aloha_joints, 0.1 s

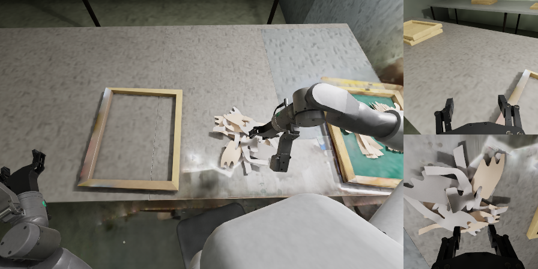R joints 85 70 -81 -126 -10 -15 80, 349 -211 183, 23 11 -97, 31 93 18, 44. L joints 2 22 -37 -131 -34 63 10, 439 493 298, 90 36 -24, 37 -93 0, 72. Camera 131 74 791, 43 -14 -89, -31 -95 0
[0.040, 0.382, -0.640, -2.294, -0.588, 1.103, 0.178, 1.00, 1.484, 1.226, -1.420, -2.192, -0.166, -0.261, 1.389, 0.61]

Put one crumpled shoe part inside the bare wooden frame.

[0.040, 0.381, -0.639, -2.294, -0.595, 1.104, 0.182, 1.00, 1.721, 1.170, -1.674, -2.183, -0.124, -0.402, 1.390, 0.60]
